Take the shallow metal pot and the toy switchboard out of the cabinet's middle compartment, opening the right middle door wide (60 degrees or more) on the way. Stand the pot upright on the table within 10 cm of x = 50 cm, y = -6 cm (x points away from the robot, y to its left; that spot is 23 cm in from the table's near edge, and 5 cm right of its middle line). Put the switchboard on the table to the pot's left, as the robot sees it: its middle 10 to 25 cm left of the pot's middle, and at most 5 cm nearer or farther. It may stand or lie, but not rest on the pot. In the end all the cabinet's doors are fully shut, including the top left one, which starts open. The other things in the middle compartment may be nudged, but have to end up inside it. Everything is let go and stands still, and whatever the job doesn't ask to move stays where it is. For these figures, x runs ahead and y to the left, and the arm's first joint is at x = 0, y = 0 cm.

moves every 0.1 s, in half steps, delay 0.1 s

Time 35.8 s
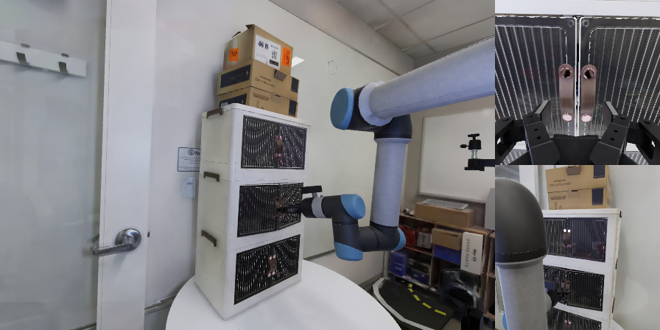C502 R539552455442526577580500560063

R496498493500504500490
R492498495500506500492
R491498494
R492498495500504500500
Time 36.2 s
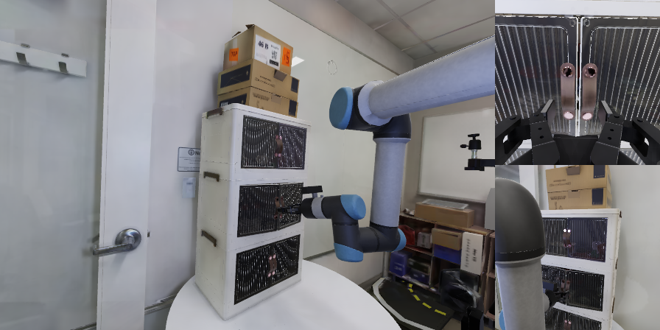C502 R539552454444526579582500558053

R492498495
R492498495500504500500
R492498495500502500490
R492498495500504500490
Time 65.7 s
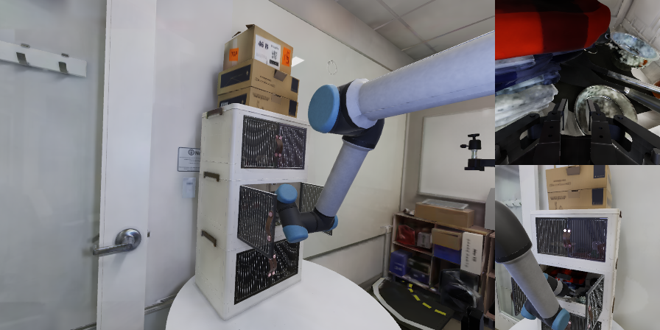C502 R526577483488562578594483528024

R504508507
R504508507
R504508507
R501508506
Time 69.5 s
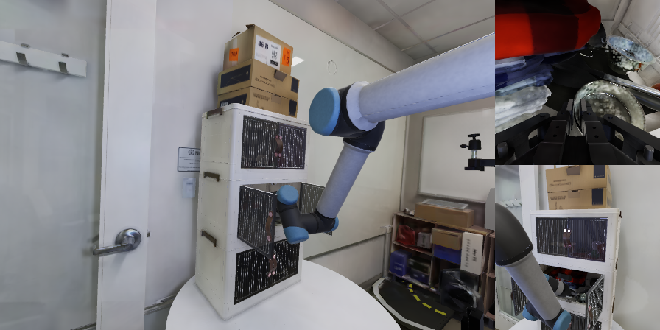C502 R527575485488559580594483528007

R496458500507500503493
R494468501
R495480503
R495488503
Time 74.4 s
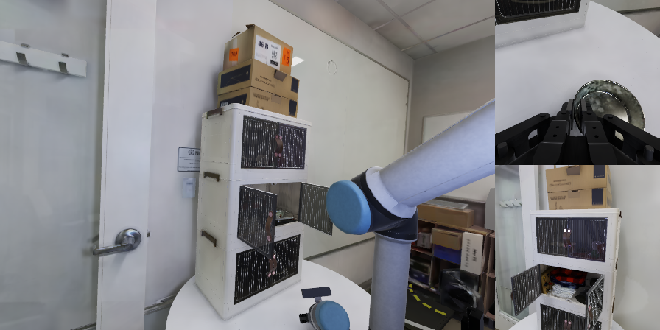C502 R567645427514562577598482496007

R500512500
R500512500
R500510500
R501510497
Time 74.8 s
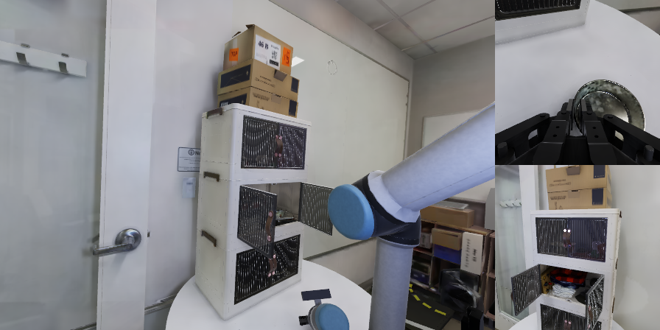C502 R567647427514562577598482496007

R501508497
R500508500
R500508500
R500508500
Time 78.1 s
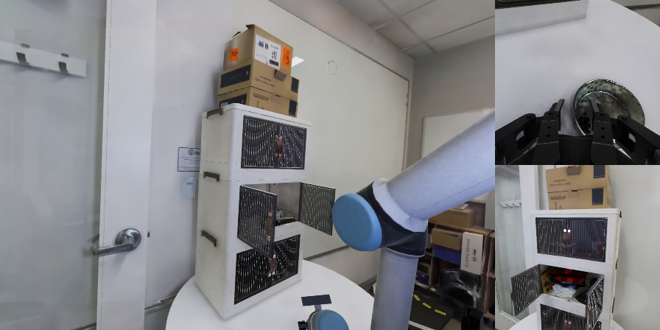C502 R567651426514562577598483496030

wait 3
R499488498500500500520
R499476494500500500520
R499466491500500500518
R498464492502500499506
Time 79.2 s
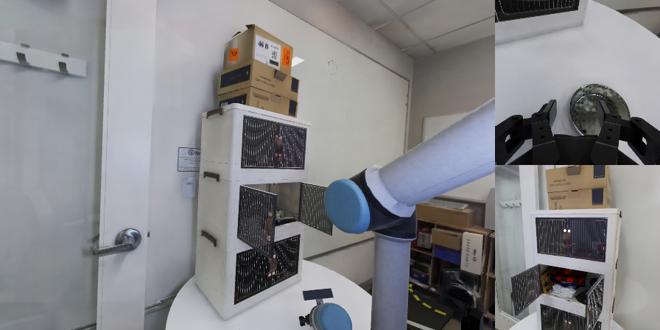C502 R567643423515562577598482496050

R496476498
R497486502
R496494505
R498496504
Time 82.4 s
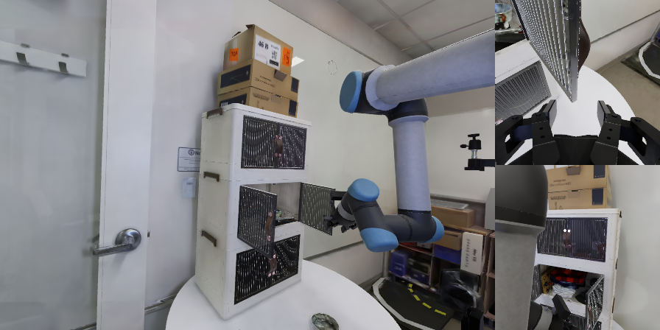C502 R591569448509567574599499489050

R483500529
R482502528501498502500
R480502529
R480502529
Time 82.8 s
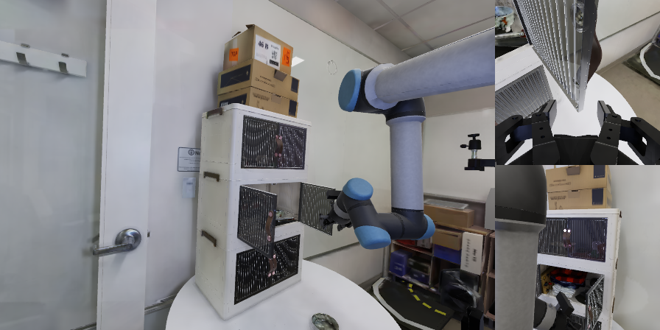C502 R589569453508566574599500489050

R484502519
R480502505502498499507
R471502494504496500507
R463502490506494499507
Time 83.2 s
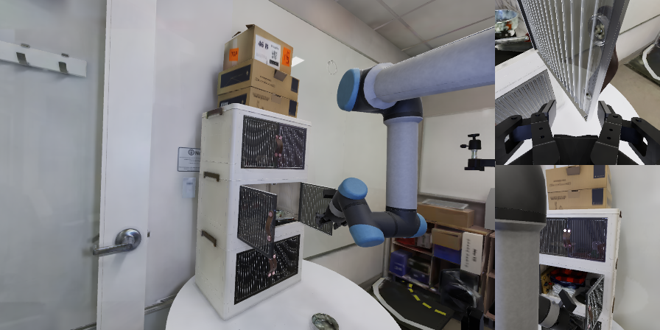C502 R586569456507566575600500490054

R464504487506494499500
R466506486506494499500
R466508486506494501500
R472506489504494500500
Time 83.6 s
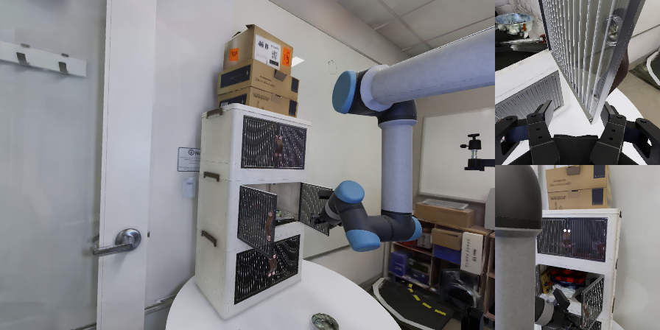C502 R580569454505562578600500494058

R470506490504494500507
R468506489504494500507
R463506490504494500506
R465506489504494500500
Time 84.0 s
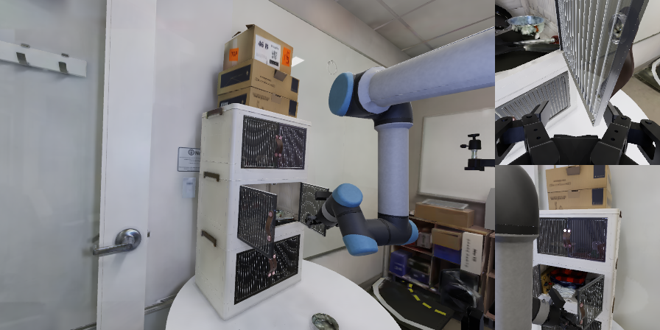C502 R575569453502560580600500497064

R465508489506494499500
R464508487507494500500
R464508487504492500500
R475506490
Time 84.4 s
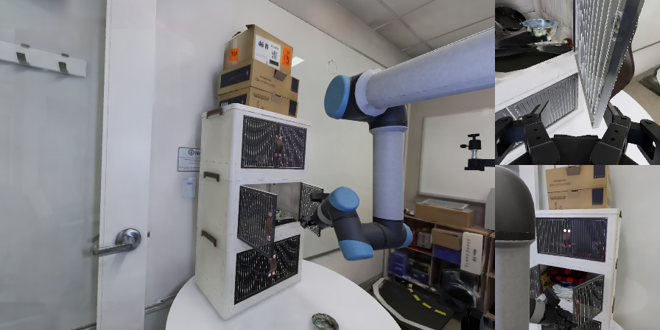C502 R569569452499556583600500501064

R475508494503494501508
R472508496506496501508
R463508497507494500507
R462506495506494499500
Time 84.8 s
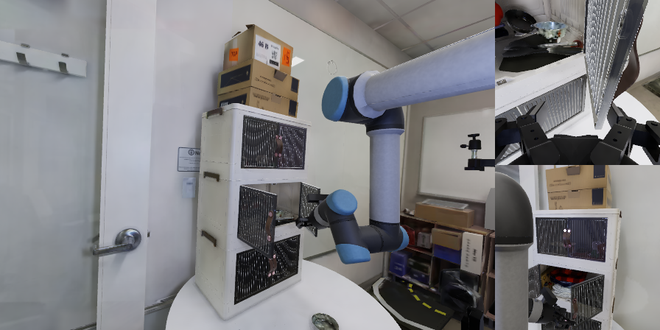C502 R564569451496554584600501504072

R462506495506492499500
R464508494506492501500
R465508496506492501500
R474508495
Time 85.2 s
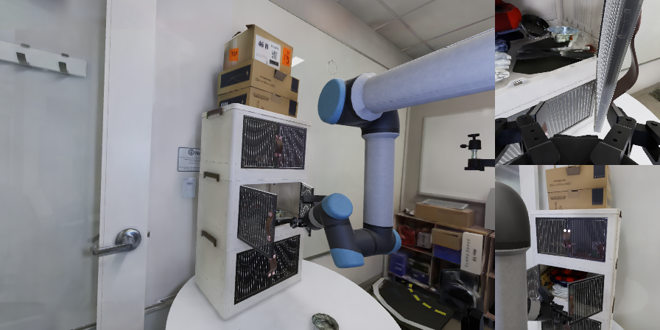C502 R558569451493550586600500508072

R474506500504496500509
R472508501504494500509
R465508505504492500508
R464508503504492500500
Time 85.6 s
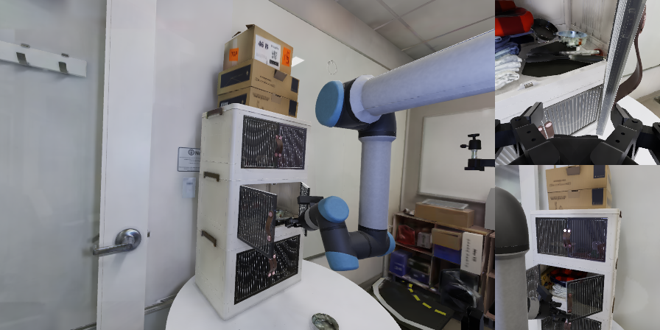C502 R553569452490547588599500511081

R465508505504492500500
R464510503506492501500
R465508505506492501500
R474508500503494501500
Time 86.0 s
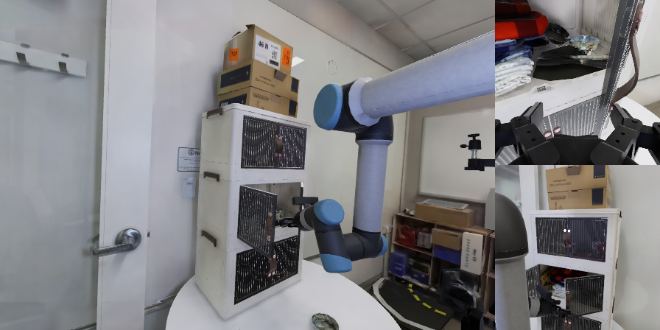C502 R547569454486544589599500516081

R477508505502494499500
R476508507500494500500
R469508514503492501500
R471508513500490500500
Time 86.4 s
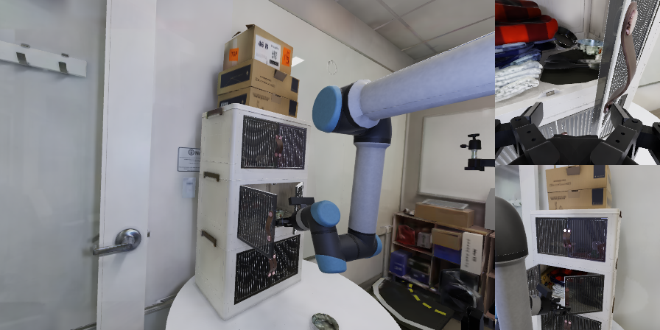C502 R543568456482542589598500519081

R469508514502490499500
R471508513500490500500
R470506516503492501500
R479508508
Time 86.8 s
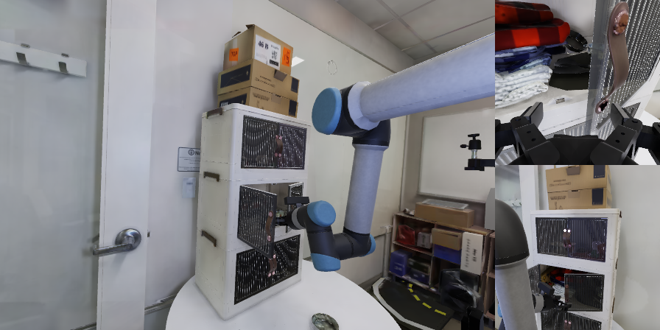C502 R538568460477541589597500525081

R484508512499494498500
R487510517497492499500
R483508527497490499500
R485504528500490500500
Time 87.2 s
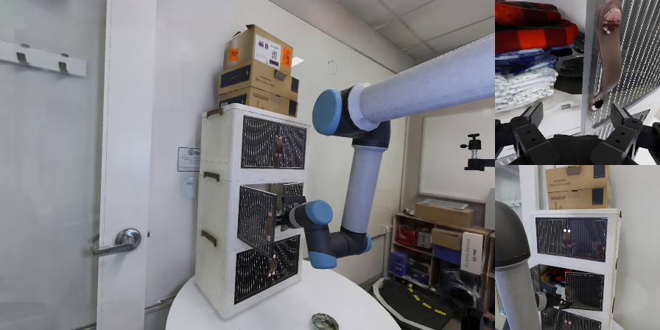C502 R535568463473540587596500529081

R485506526500490500500
R486506527500490500500
R486508527497490499500
R492508517499494498500
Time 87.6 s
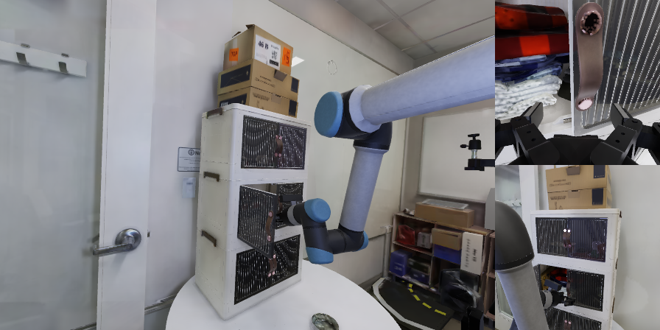C502 R532568468468540586594500535081

R495508508
R496508505
R499500494
R500492481
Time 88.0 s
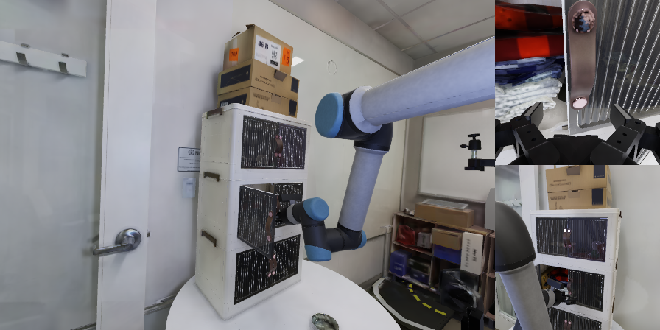C502 R532568471467540585593500537081

R503486470
R501484471
R501484471
R501482471
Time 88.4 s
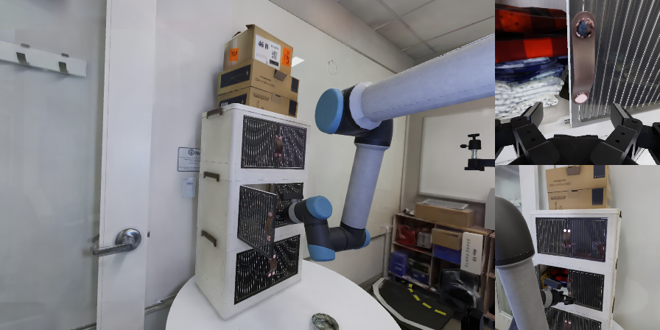C502 R533566466467540585593500537081

R500488481
R500486481
R501486478
R501480471
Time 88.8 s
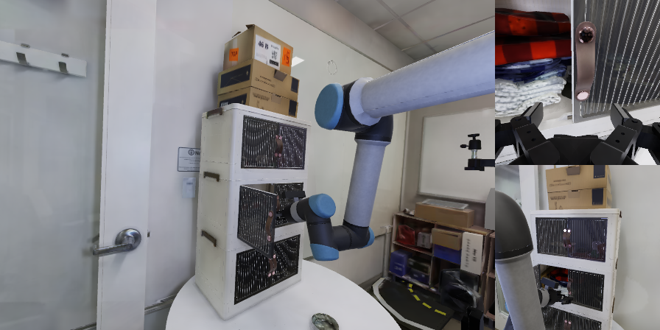C502 R534563462467541585593500537081

R502480473
R502480473
R504480472
R500488481
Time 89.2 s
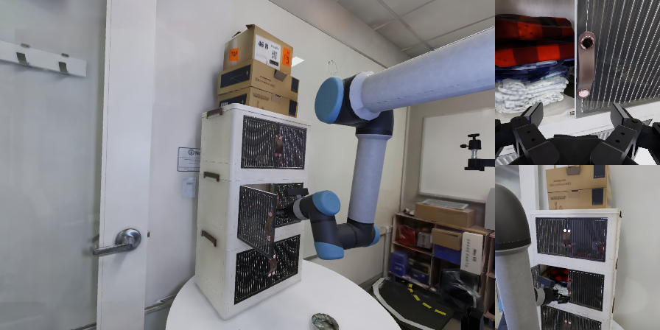C502 R535560458467541585593500537081

R496494490
R494500499
R496500498
R496500498
R496500498
hold
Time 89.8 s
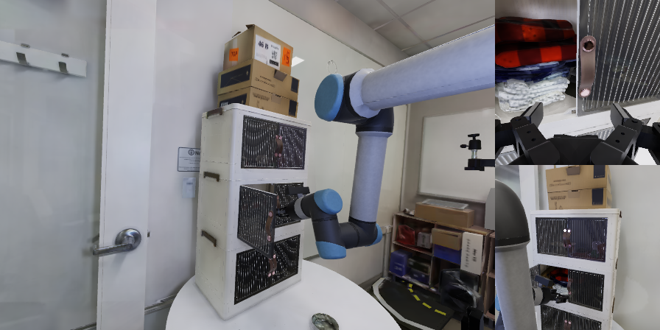C502 R535559456466540585593500537081

hold
hold
R496502500498500504500
R485504502495498510500
R467508504489494521500
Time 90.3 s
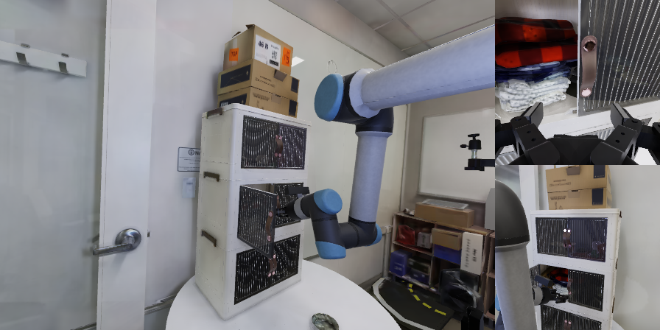C502 R534559456466541585593501537081

R449512505484492531500
R439516504476490541500
R431518502468488548500
R423518498463486551500
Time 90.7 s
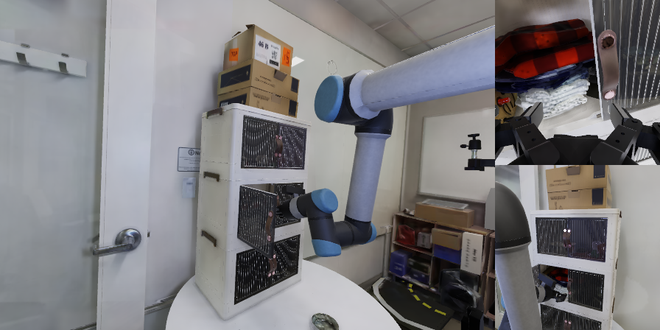C502 R524560457453541578588524540081

R420516493458484554500
R420512488452484555500
R425508485447484556500
R431502479444484551500
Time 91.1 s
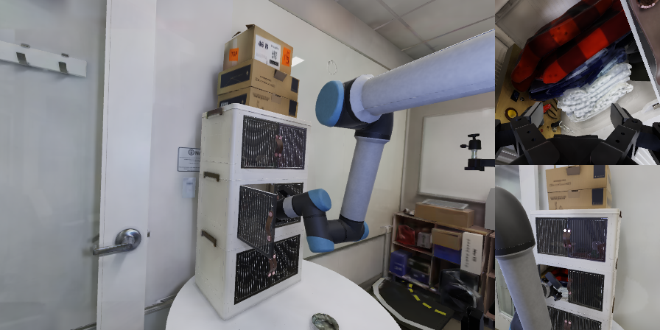C502 R509561456432540561569562537081

R439498477444484546500
R447494474445484541500
R458492477448486537500
R468492478453486531500
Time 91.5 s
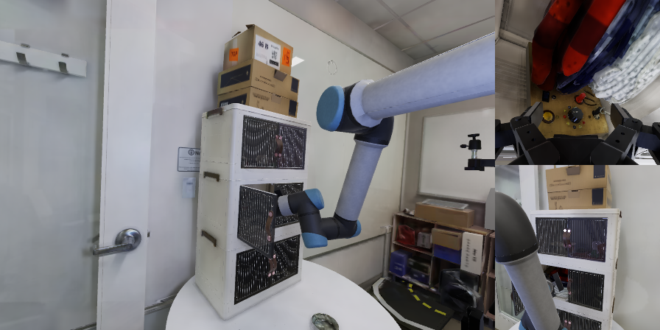C502 R497559452415535540544588517081

R477492479461488524500
R485496483470490516500
R494500490480496510500
R501506497490498504500
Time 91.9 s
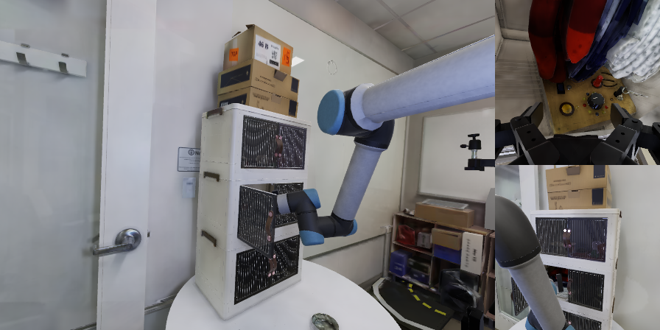C502 R492556448408530526530595498081

R504508500
R506508499
R504506500
R504506500
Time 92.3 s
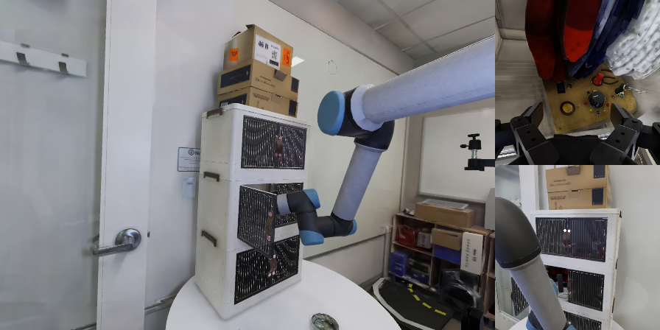C502 R492556448408529525529596496081

R503504501
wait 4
R489500502
R477500505
R466500507500496500500
R465500505
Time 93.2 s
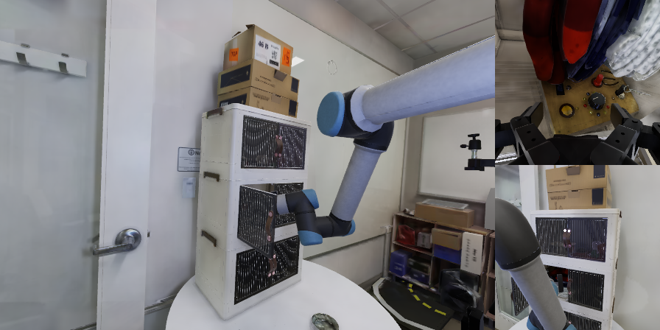C502 R490557449408529525529595496081

R465498505
R464498503500496500500
R464498506
R475510501
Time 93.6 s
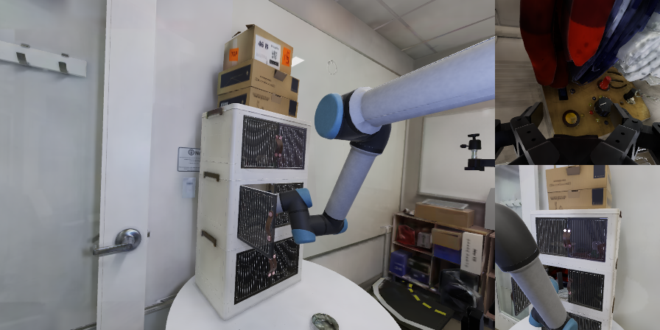C502 R485557450407529523529595497081

R487520498500504500500
R504518500499512498500
R512508504497520495500
R520508506495524491500
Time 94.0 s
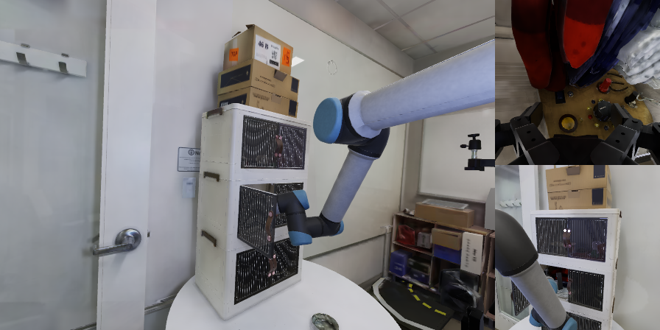C502 R483558451408529526529595496081

R520508506495526491500
R520508506499524494500
R519510507500524496500
R515510505501516497500
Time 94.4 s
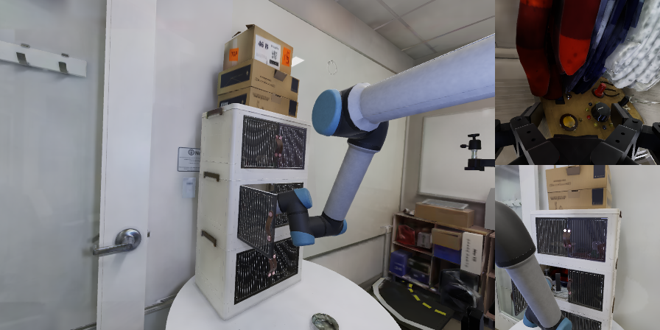C502 R488558454415533540532594490081

R512510504501516497500
R511510503501514497500
R514510503501516497500
R509508499499510498500
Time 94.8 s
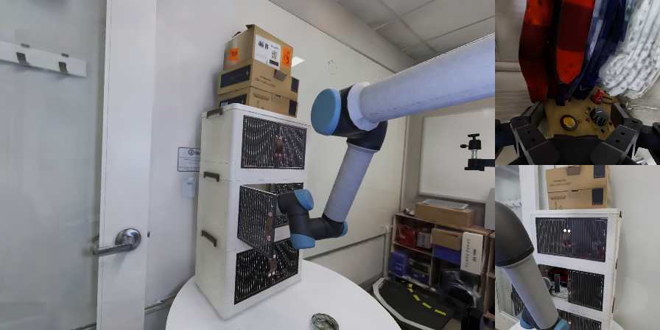C502 R490559456420533549532594489081

R506508499501506497500
R504508500
R506508501502502496500
R506508501502502496500
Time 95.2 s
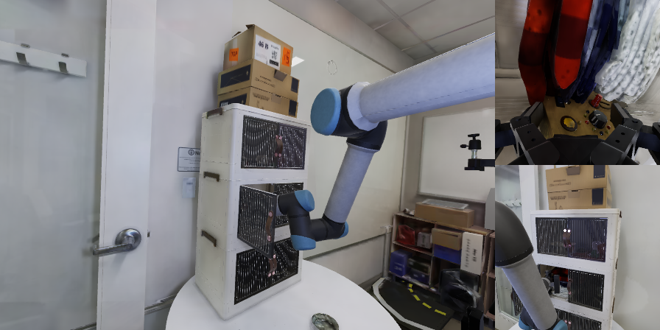C502 R492559457422533553532594488081

R506508501
R506508501502500496500
R506508501
R506508501502500496500
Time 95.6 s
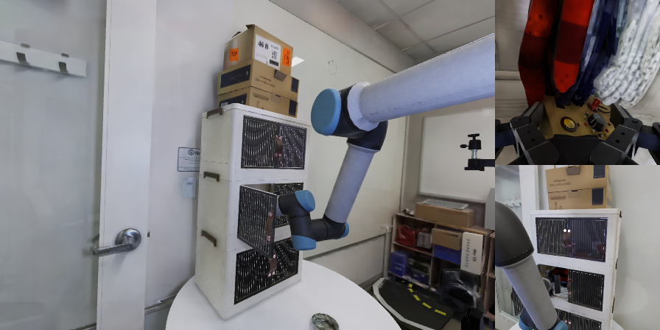C502 R493559458423534554534594490081

R504508500
R504508500501502497500
R504508500
R506508501501502497500
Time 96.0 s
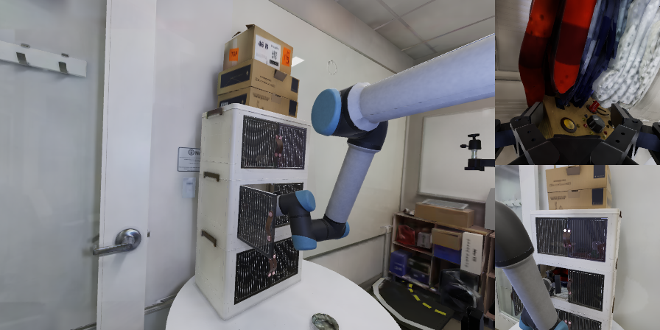C502 R494559458424534555535593491081

R504508500
R506508501502502496500
R506508501
R506508501
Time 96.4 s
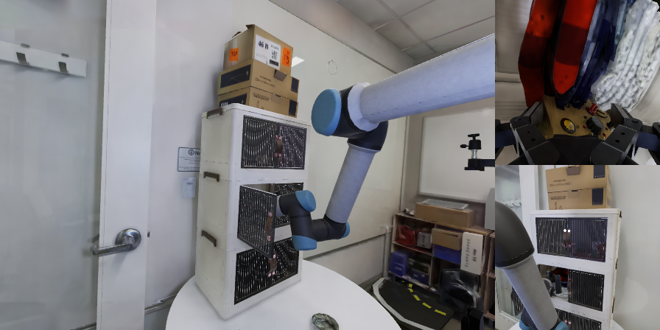C502 R495560459424534556536593492081

R503506498
R504506500502500499500
R504506500
R503504501
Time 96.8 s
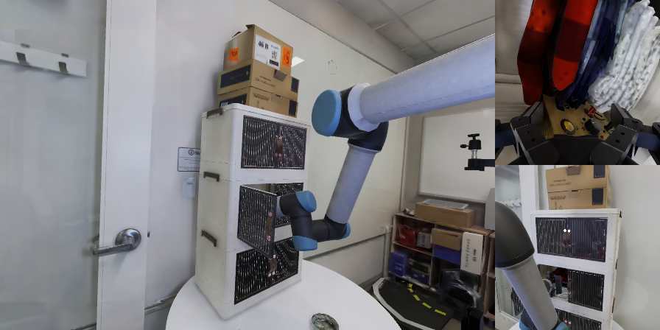C502 R496560459425534557537593493081

hold
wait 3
R493494493504496502500
R484486486508492505500
R480480482511488507500
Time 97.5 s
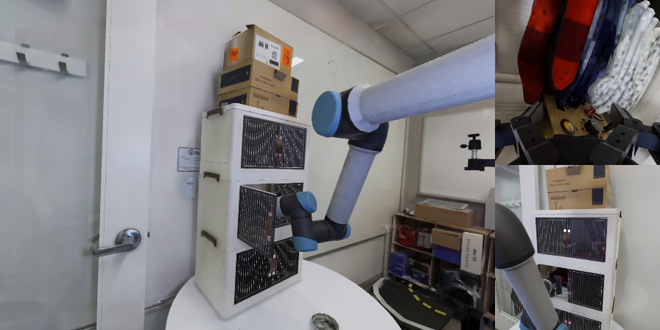C502 R496560459424533556536593495081

R478476483511488507500
R481480488509490506500
R486490492509492499494
R490502495510492494494
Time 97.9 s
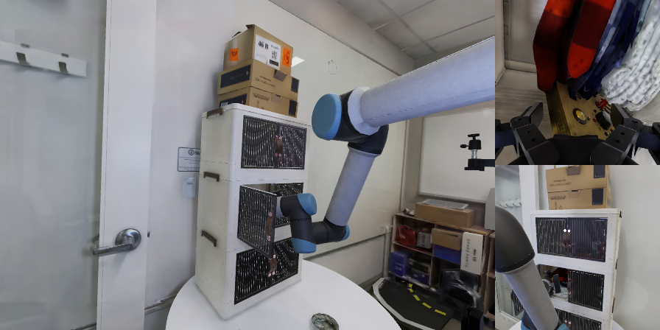C502 R493557456419527553533594502081

R491506494513492490494
R491506494511492491500
R492504495507494493500
R497502499509496492494
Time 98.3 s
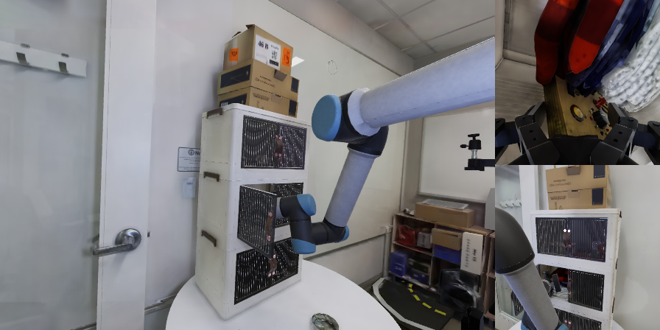C502 R492558456419528551538592510075

R501502502512496488494
R502504503515496486494
R501506502512496488500
R502502503511498491493
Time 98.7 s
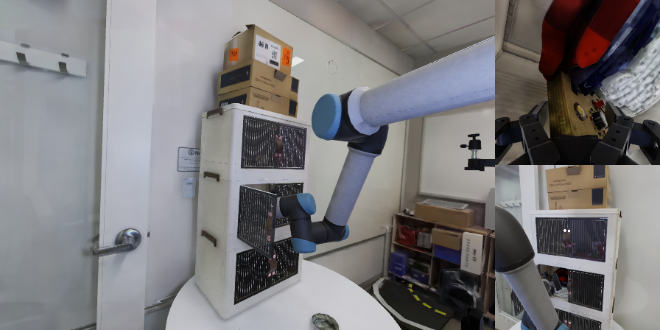C502 R492559456419530551544588518068

R502500503511498491494
R503498505511498491495
R501496506511498491500
R501492506511498491500
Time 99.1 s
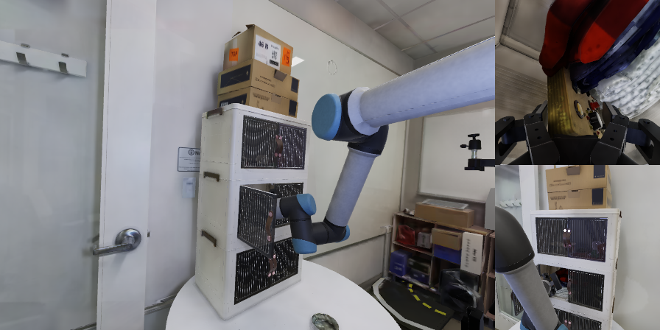C502 R493560456420531552548584524062

R501490509510498494500
R500490507514496489494
R501490509519494486494
R504492507525492480489
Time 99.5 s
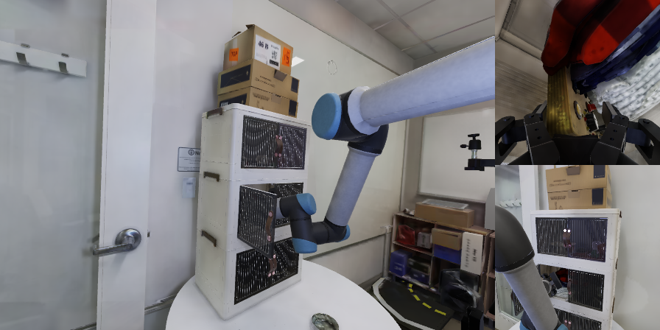C502 R494561457421532552553579531059

R502490508525492480494
R502490508525492480489
R502490508523492481493
R500488507516494488460
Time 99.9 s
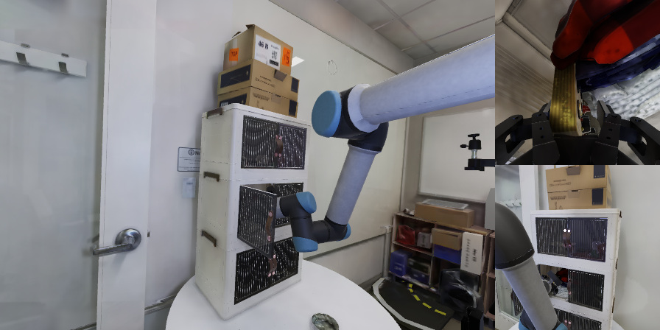C502 R495561457423535553560566544047

R499488506509498495460
R497486507503500501460
R497488507501500502468
R496490505501500502475
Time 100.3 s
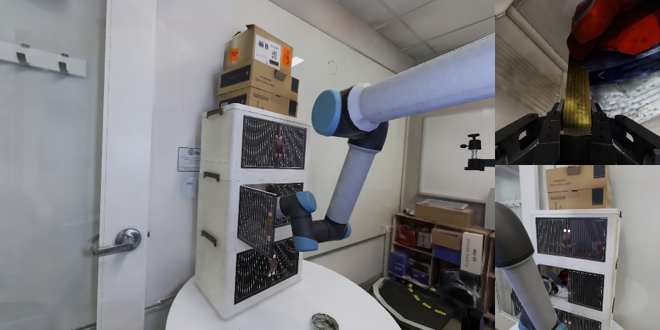C502 R495561457423535553562562549025

R499490506501502502475
R499492503503502501475
R499492503
R497494502
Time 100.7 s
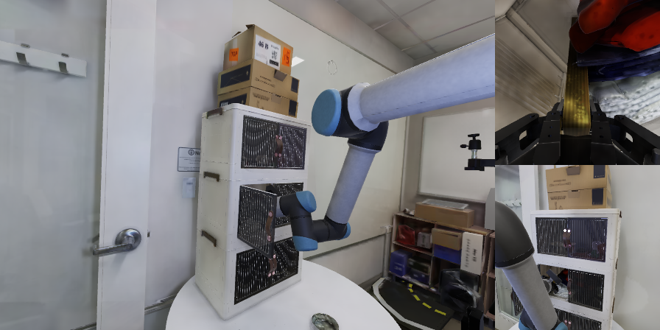C502 R495561458424535554562562548025

R498494501
R498496501
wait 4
R504488502502496499490
R509478506502494496490
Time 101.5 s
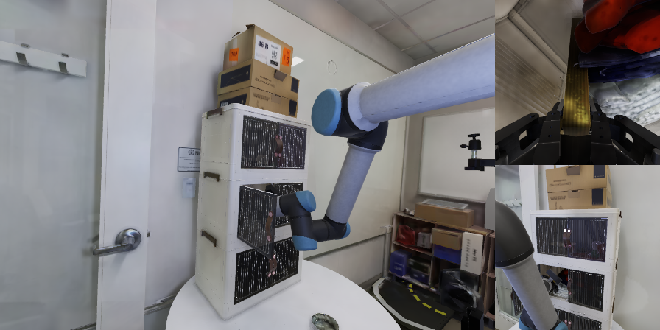C502 R495560458423534554562561549025

R514470508504492495490
R515470509504494495490
R514480508503496498490
R512480509502496496490
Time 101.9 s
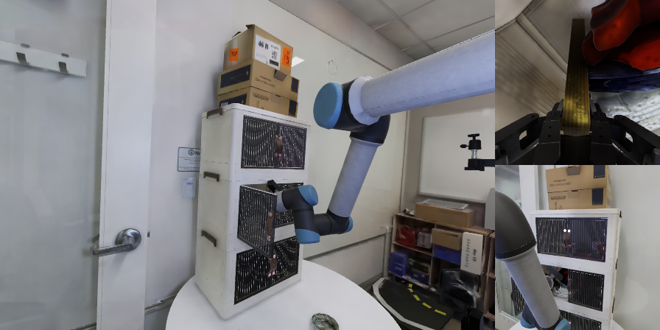C502 R496555459422535552561559553025

R515478509504496495490
R518470510504494495490
R518470510505494497490
R514480508503494498490
